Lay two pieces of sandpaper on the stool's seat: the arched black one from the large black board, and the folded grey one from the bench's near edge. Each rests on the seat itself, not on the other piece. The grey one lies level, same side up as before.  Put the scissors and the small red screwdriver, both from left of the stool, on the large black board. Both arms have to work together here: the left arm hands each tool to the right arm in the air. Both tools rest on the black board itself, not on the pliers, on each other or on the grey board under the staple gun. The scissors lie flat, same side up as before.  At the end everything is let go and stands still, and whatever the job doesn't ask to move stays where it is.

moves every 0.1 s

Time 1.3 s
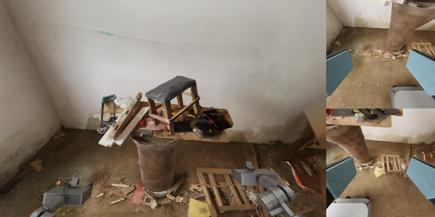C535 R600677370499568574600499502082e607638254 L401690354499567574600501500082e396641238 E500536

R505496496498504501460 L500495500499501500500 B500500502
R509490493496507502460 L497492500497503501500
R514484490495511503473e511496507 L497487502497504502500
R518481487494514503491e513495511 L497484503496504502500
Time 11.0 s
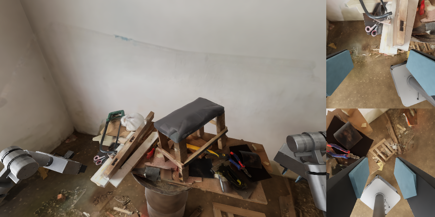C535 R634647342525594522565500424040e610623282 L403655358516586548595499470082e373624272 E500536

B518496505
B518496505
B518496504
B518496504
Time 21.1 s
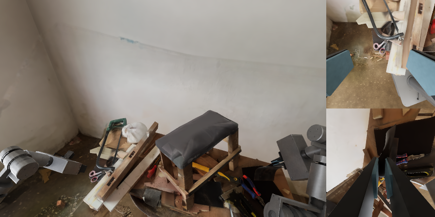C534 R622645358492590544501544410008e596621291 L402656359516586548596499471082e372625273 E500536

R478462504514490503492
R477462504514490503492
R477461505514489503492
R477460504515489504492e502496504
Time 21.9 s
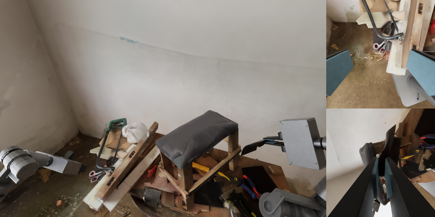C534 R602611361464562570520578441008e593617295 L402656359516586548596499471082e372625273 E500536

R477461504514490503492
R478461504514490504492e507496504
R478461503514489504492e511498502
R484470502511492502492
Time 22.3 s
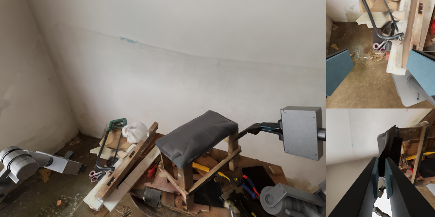C534 R592595362449544574522590462008e594614298 L402656359516586548596499471082e372625273 E500536

R487477502508494502492
R493487501504497501492
R499497500e507503497
Re507504496
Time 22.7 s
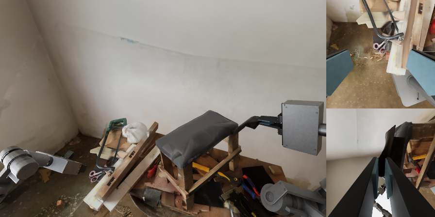C534 R589590363446539575522592468008e595613299 L402656359516586548596499471082e372625273 E500536

hold
hold
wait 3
R497499504e500500500
R489495513500499501492e499498502
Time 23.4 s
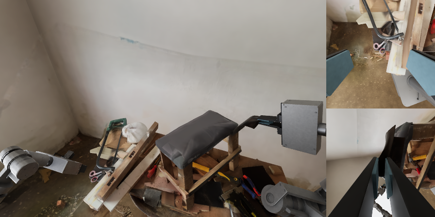C534 R588589364446538575522592469008e595613299 L402656359516586548596499471082e372625273 E500536

R478492524499498501492e497495504
R468491534498498501492e495492506
R459492540e493491506
R455495541499499500492e492491506
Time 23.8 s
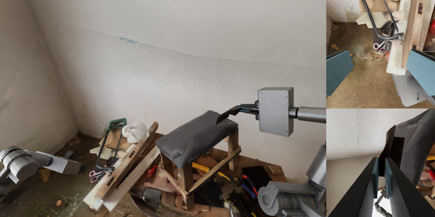C534 R573586380444539573521592467008e593610301 L402656359516586548596499471082e372625273 E500536

R453500541498500499492e492489507
R453503538e492489507
R457505533499500498492e492490506
R464506527500501497492e493490506
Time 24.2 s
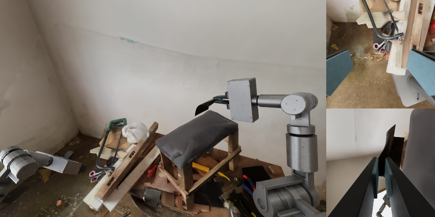C534 R554587396445541573522591466008e590606303 L402656359516586548596499471082e372625273 E500536

R473506519e495493503
R484504511500500499492e497496502
R495503504e499498501
hold
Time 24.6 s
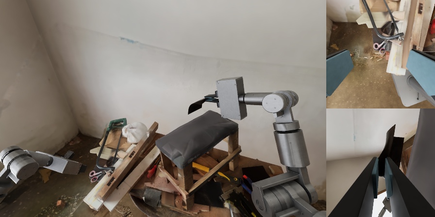C534 R548588400446542573524591466008e589605304 L402656359516586548596499471082e372625273 E500536

hold
hold
hold
R513529486494501495492e514512492
R536584455483501487492e541532474
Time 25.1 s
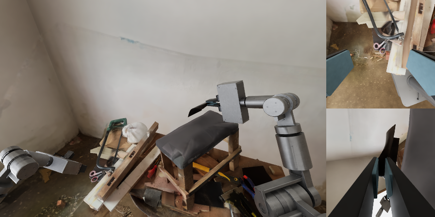C534 R552598394449550570529586459008e592607302 L402656359516586548596499471082e372625273 E500536

R539594445480500486492e545534468
R520547471490500492492e522515484
R505509495
hold
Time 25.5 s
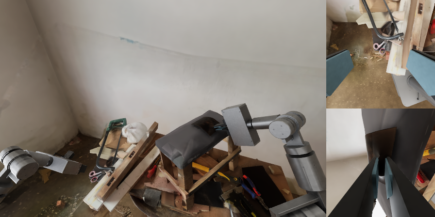C534 R560617383455564562537577448008e602615295 L402656359516586548596499471082e372625273 E500536

hold
hold
hold
R500500500500500500537
R500501500500500500537
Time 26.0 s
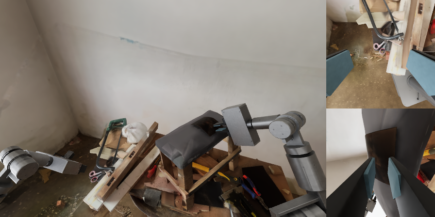C534 R560617383455564562537577448029e602615295 L402656359516586548596499471082e372625273 E500536

R500500500500500500525
R500500500500500500505
hold
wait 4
R505492492
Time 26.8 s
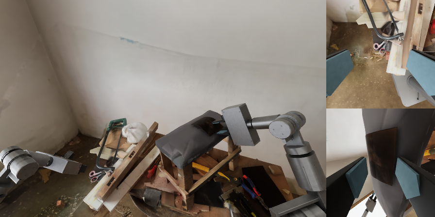C534 R560616383455564562538577448044e603615295 L402656359516586548596499471082e372625273 E500536

R510484484
R515477478
R518471473
R519469471
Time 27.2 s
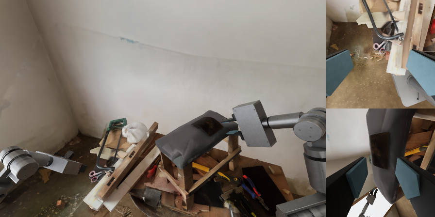C534 R567606372455565562538576448044e607613296 L402656359516586548596499471082e372625273 E500536

R520468471
R520469472
R520468471
R516473476
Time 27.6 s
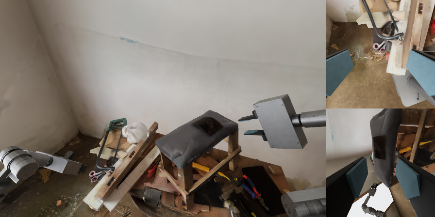C534 R574595360455565562538576448044e611608300 L402656359516586548596499471082e372625273 E500536

R513478482
R507489492
R502497499
hold
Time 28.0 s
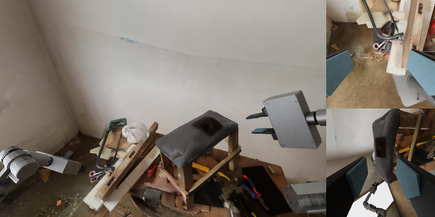C534 R578589356455564562538577448044e613604302 L402656359516586548596499471082e372625273 E500536

hold
L502503501500502500500e499499500
L507510503499507500500e498498502
L511519505498512501500e496495505
L514527507498516500500e494493507
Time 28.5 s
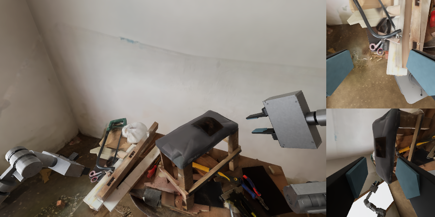C534 R578589356455564562538577448044e613604302 L406662360522587544591499458082e370623274 E500536

L514532508498518499500e493492508
L509534507498518499500e493490510
L504535508499516498500e492489510
L498532509501513498500e492489509
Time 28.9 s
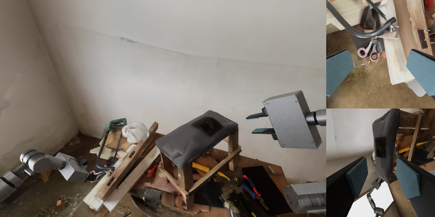C534 R578589356455564562538577448044e613604302 L410677364535587535576496435082e367619278 E500536

L491531509502510499500e492489508
L486526509503507499500e493490507
L482522508503504500500e494492505
L484515507503502501500e495494504
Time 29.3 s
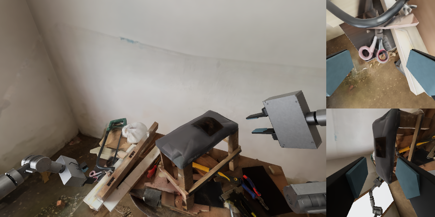C534 R578589356455564562538577448044e613604302 L405687367540585535569497428082e364616280 E500536

L490508505e497496503
L496502502e499498501
hold
hold
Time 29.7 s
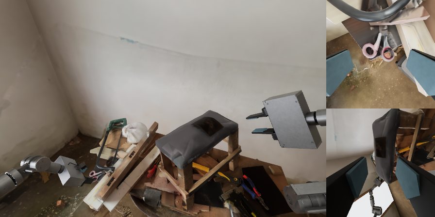C534 R578589356455564562538577448044e613604302 L403689369539585536569499428082e365615282 E500536

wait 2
L501506503e505502502
L505519510e518504510
L510527512e527505515
L510521508e521504511
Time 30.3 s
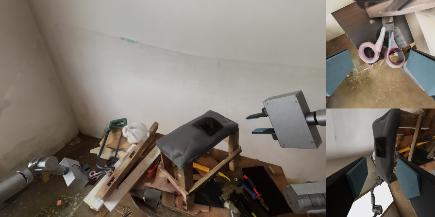C534 R578589356455564562538577448044e613604302 L404697372539585536569499427082e371616286 E500536

L506508503e509501504
L503500501
hold
hold
hold
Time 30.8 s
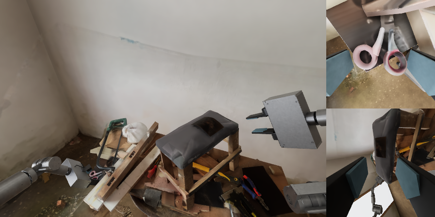C534 R578589356455564562538577448044e613604302 L405699372539585536569499427082e373616287 E500536

L500500500501500500472
L500500500501500500472
L500501499500500500482
L500500500500500500483
L500500500500500500483
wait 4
L495499496
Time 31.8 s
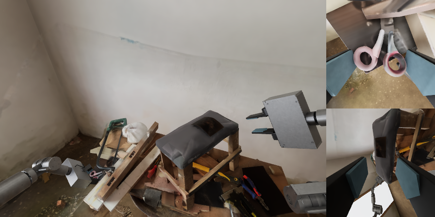C534 R578589356455564562538577448044e613604302 L406698372539584536568499427073e373616286 E500536

L491499492
L489499491
L489499491
L493500494
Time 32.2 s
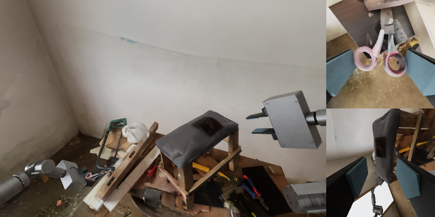C534 R578589356455564562538577448044e613604302 L401698369539584537568500427073e368617282 E500536

L493500493
L491498492
L489499491
L489499490
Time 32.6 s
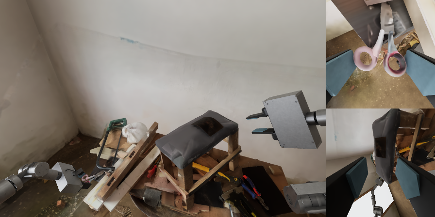C534 R578589356455564562538577448044e613604302 L398697366539584537569500427073e365617279 E500536

L489498490
L489498491
L490499491
L494500494
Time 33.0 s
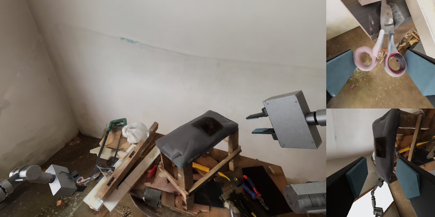C534 R578589356455564562538577448044e613604302 L394697362539584537569499427073e360617274 E500536

L488485488
L479469479
L499464486500496500490
L521465495500492500490
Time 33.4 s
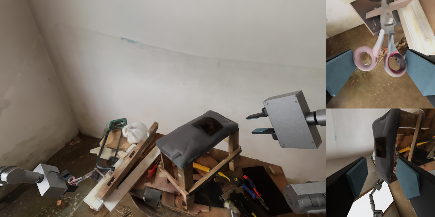C534 R578589356455564562538577448044e613604302 L391684356537585538573499431073e354615267 E500536

L532465499500492500490
L535466502500492500490
L536466503500491500490
L537466504501491499490
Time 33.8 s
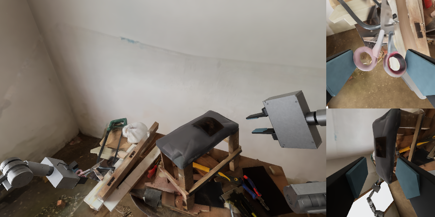C534 R578589356455564562538577448044e613604302 L405669357531585543581500442073e359619269 E500536

L537466503501492499490
L538464503500492500490
L537465504500492500490
L537466504501493499490
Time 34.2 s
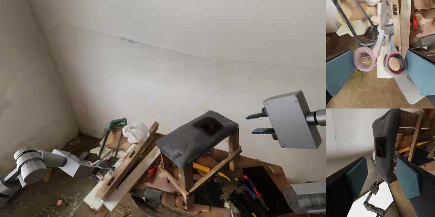C534 R578589356455564562538577448044e613604302 L420654358525585546588500453073e371621278 E500536

L531472503500494499490
L525478502500495499490
L513488502
L504497500
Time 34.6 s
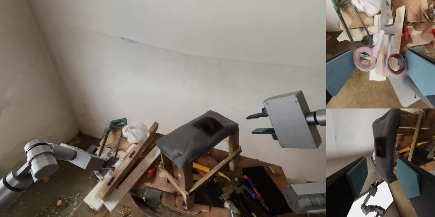C534 R578589356455564562538577448044e613604302 L429646359523584548591499458073e379621285 E500536

hold
hold
L508509495499503501490e504503498
L529532480497511503490e516514489
L556557458495520504490e529527475
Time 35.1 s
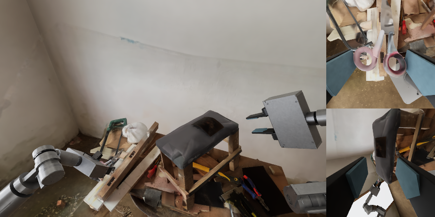C534 R578589356455564562538577448044e613604302 L437656353525586543585501448073e384625280 E500536

L580572434493528503490e541533463
L593571415495533502490e548533452
L601561400497535499490e551529444
L601541397499534496490e551520443
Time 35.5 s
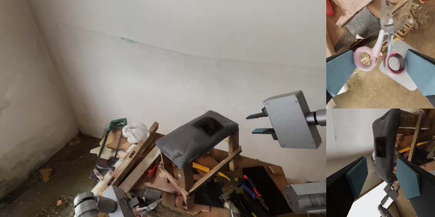C534 R578589356455564562538577448044e613604302 L478683317541588523549500413073e403638261 E500536

L591521406500529494490e547511448
L570507425501522494490e536505459
L543499454502513496490e522501475
L515499482501505498490e508500490
